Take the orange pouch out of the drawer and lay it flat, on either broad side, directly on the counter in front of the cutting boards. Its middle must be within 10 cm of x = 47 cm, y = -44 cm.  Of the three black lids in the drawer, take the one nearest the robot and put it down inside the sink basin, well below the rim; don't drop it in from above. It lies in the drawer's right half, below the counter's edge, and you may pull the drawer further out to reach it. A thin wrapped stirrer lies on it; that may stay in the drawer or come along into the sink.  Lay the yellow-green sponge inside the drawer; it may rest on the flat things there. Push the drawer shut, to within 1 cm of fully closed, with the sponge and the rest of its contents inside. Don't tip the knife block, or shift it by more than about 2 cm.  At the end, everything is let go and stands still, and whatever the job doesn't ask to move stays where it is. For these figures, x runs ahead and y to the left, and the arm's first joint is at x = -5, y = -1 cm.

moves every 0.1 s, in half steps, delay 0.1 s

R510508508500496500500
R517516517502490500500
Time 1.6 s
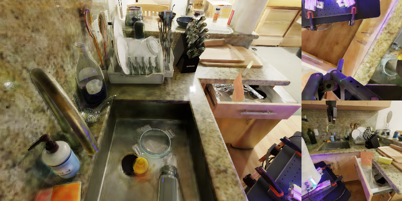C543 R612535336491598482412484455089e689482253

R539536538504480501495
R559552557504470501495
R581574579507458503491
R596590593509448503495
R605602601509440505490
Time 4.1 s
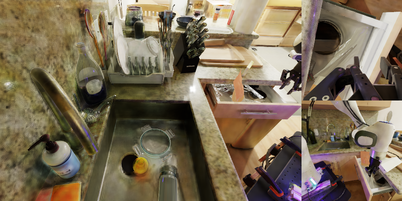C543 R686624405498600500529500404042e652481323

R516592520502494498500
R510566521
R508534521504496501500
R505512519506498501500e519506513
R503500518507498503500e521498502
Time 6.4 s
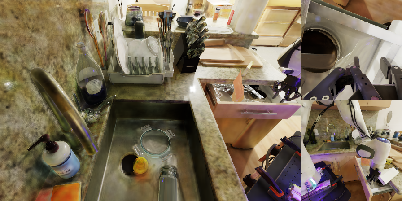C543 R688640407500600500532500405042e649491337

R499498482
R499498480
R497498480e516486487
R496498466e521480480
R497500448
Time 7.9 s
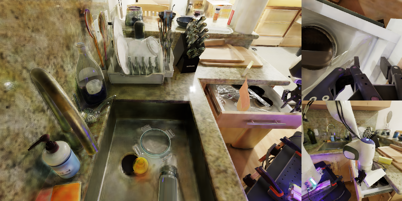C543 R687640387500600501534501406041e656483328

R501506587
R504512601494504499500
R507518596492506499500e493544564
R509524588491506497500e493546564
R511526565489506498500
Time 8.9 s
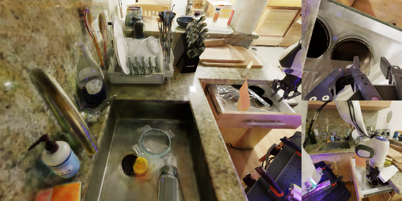C543 R686638409499600504534504406041e655488336

R506518501492504499500
R506516501492504499500
R507514503492504499500
R505512503494504499500
R503506504
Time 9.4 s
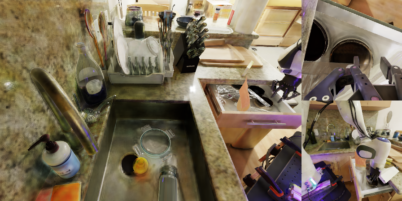C543 R687640409500600501533501405041e655490337

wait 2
R500496498
R500496498
R500496498
R500496498
R500496498
R500496498
R500496498
R500496498
R497496496
R497496496
R497496496
R497496496
R497498496
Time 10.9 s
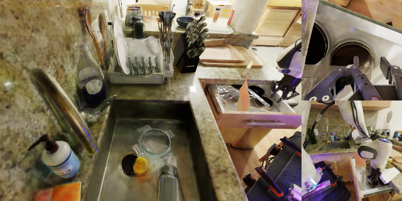C543 R687641410500600499532499405041e655491339

R497498496
R499500496
hold
hold
hold
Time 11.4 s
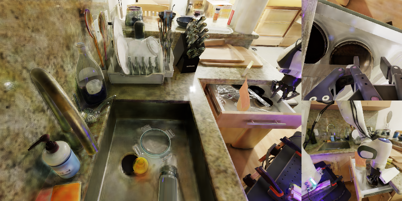C543 R687641410500600499532499405041e655491338

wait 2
R500514498
R499530496
R499548496
R500564498
R503570504
R505570505
R500554502
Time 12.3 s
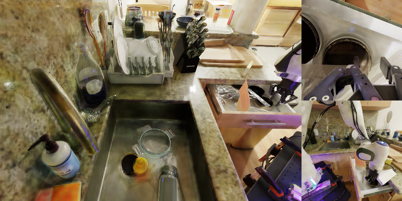C543 R685646407499600497532498405041e655492340

R492538499506498497500
R487526496506498499500e510508510
R484518491506498499500e513502504
R491514494
R498508498
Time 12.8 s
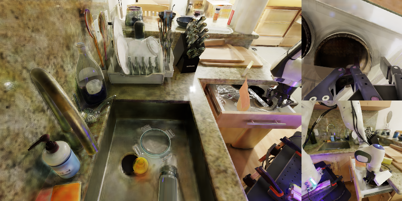C543 R683651404500600497533498406041e655494343

R503504504506502499460
R503502506506502499460
R503502504504502499461
R500502502502502500471
R500502502500500500481
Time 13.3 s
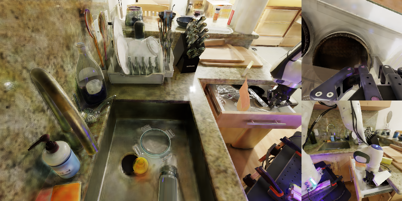C543 R683652404500600500532500405015e656494343

R498502500500500500491
R500502500500500500493
R500502500500500500494
R500502500500500500493
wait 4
R499488496
R497476492
R496450487
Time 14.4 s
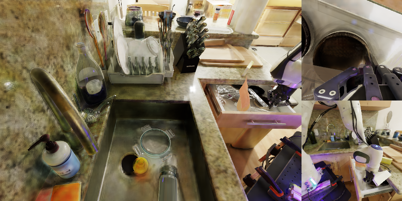C543 R683652404500600500532500405007e656494342

R493426481
R490408479
R486402478
R484400478
R486402478496504503493
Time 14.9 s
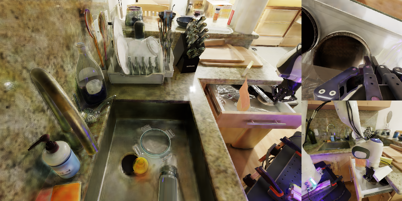C543 R683640404502600502534501406007e656487334

R489398471496504503493
R488394466495504505493
R488398457495502505493
R488404453497502505493
R488422455497504505494
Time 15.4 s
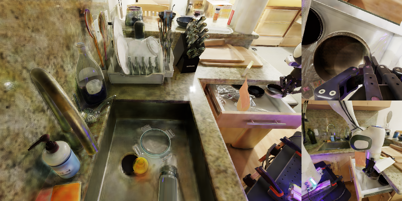C543 R683624401502600501534500406007e660478319

R487438460497504505493
R489460471497504505493
R491476481
R494486487
R496492490
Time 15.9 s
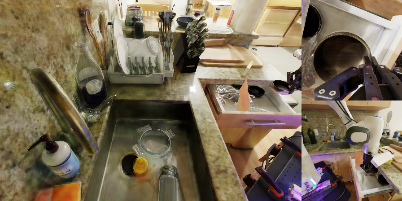C543 R682615396500600502533502406007e666474307

R499492494
R499492496
R500490498
R500492502
R501492504
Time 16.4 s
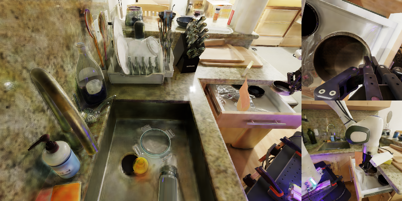C543 R681615395500600500532500405007e667473306

R501496504
hold
hold
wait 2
R498488498
R493472495
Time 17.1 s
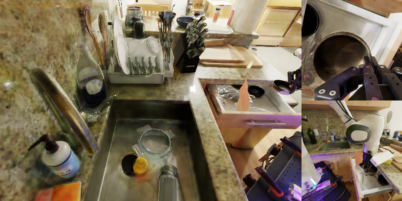C543 R681614395500600500532500405007e668473305

R475438484
R459410475
R423388455503500506494
R396378437506500509494
R364402410506500511494
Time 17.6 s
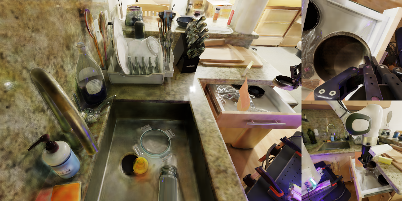C543 R676603392502600497532497405007e673472294

R347430391506500513494
R334468375504500513494
R329492370504500513494
R323508369503500516494e551526418
R321512369503500516494e548524441
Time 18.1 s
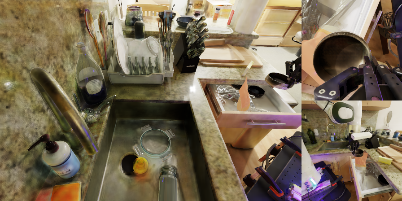C543 R647592374496600499533500405007e682474273

R319514373503502518494
R318512378505502517494
R319514384505502517494
R319516386505502517494
R322518387503504518494
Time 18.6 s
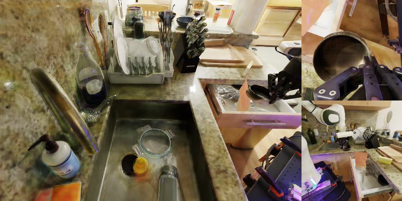C543 R613593351489599499533502406007e688476268

R322518389503504516494
R322522391500504514494
R321526393500504514494
R317528396500504512494
R314528399500502512494
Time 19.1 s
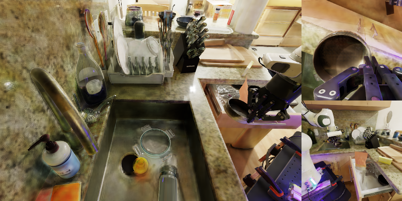C543 R581594328480598501533507406007e683474274

R309530397498502511494
R305532396498502511494
R303536395496504511494
R302542393496504511494
R305558398495502509494
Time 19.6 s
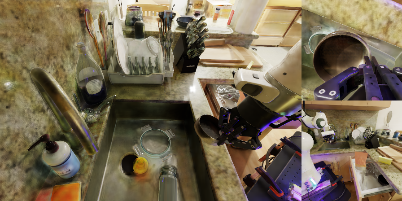C543 R549594307473596502532511406007e662471282

R306572404495502509494
R314596415495502507494
R320618422493502505494
R332642436492502501494
R342660447492500499494
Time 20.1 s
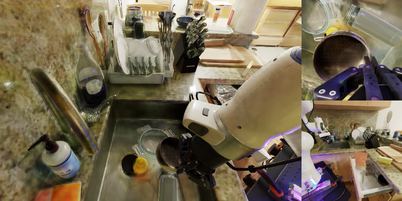C543 R518604291470595503531513406007e634478289

R359674462493500497494
R371684472493500497494
R389684479495500493494
R404682482496500489494
R422668485497500482494
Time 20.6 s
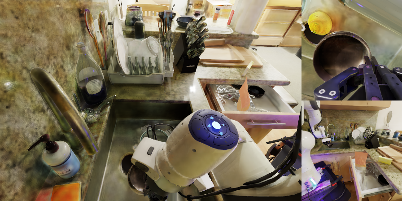C543 R498630285474596502531510405007e606497293

R441656486498500476494
R457632487497500480494
R470612489497500484494
R482592489496498490494
R492580489495498495494
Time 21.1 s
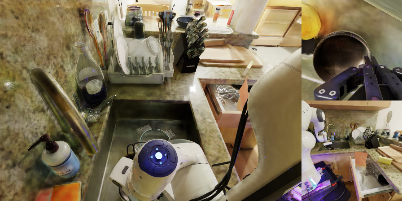C543 R489652285484599502531507405007e592516293

R496560490495498497494
R501544492
R503534491
R505528491
R508528490497496496524
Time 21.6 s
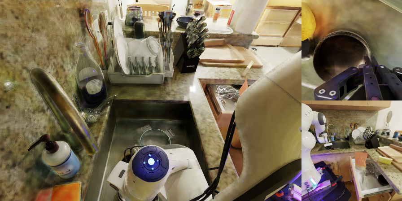C543 R488657284485599502530506405007e589521293

R508530490497496496524
R509528492497496496523
R505520495498498498513
R502510498
hold
